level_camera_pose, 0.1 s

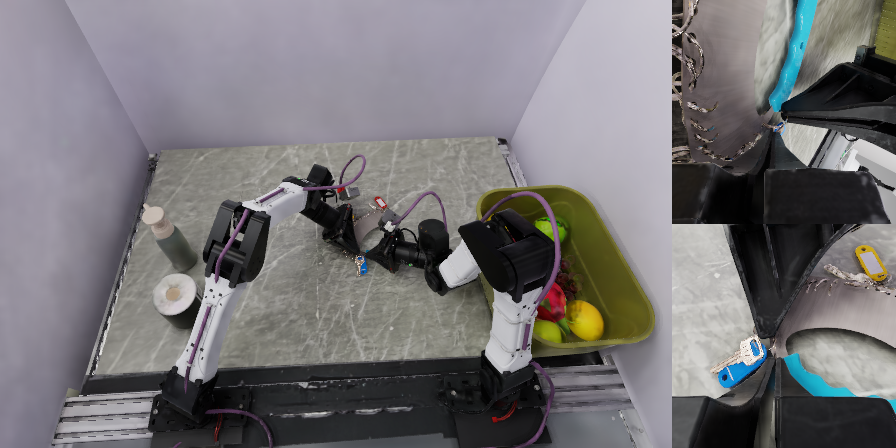R 75 854 492, -85 31 42, 45 4 89, 2. L 39 853 509, 78 59 -20, 55 -80 -22, 2. Camera 881, -1 82 57, 100 2 0
R519713373415531542545504589002 L510713377578559480555420478002

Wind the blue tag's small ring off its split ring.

R519712375415530544547502588000 L506719381575565485561424479000
